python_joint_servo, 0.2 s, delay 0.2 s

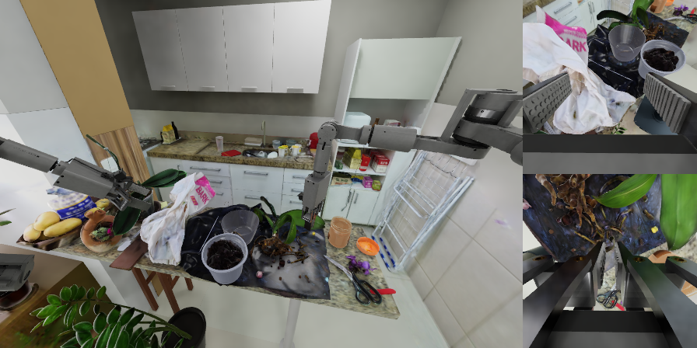R joints 1 63 17 -74 95 90 13, 520 -177 146, 0 1 -100, 75 -67 0, 10. L joints 41 60 -101 -111 -79 106 3, 507 346 262, 36 -61 -71, -86 -51 -1, 79. Torso joints 316. Base. Camera 51 -2 594, 88 -1 -47, -1 -100 1
right.servo_j([0.009, 1.099, 0.302, -1.287, 1.655, 1.568, 0.226])
right.gripper.move(0.010)
left.servo_j([0.710, 1.042, -1.769, -1.934, -1.380, 1.849, 0.050])
left.gripper.move(0.079)
torso.move(0.316)
base.move(0.000, 0.000, 0.000)

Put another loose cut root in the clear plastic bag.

right.servo_j([0.007, 1.247, 0.339, -1.142, 1.586, 1.400, 0.141])
right.gripper.move(0.000)
left.gripper.move(0.081)
base.move(0.000, 0.000, -0.001)
